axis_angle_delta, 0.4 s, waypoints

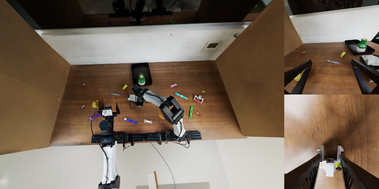R 297 65 26, 3 25 -97, 99 -15 0, 46. L 242 264 189, 99 8 -11, 7 -100 -6, 96. Camera 28 26 910, 37 0 -93, -4 -100 -1

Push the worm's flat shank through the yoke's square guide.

right position: 0.0 0.0 0.9; gripper: 0.0
left position: 0.3 0.0 -0.1; rotation: -0.58 0.38 0.73 2.1
